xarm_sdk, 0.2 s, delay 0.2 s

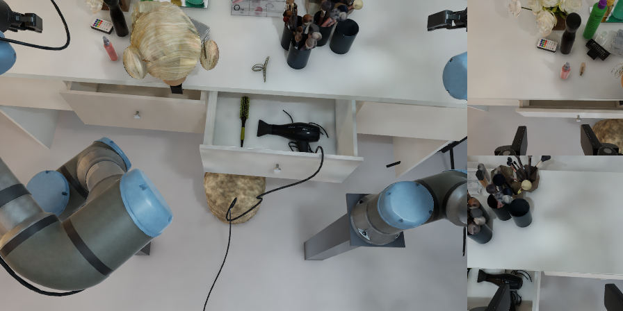R 376 -509 431, 49 1 -87, 1 -100 0, 87. L 361 490 404, 48 -1 -88, -1 -100 0, 54. Camera -224 -8 1129, 35 -1 -94, 2 -100 2
right.set_servo_cartesian([376.5, -508.8, 430.8, -179.8, -29.3, 0.4])
right.set_gripper_position(846)
left.set_servo_cartesian([361.4, 489.9, 403.8, 179.8, -28.5, -0.4])
left.set_gripper_position(525)

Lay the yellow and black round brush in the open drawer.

left.set_servo_cartesian([314.8, 391.0, 329.5, 183.6, -29.3, -3.2])
left.set_gripper_position(342)
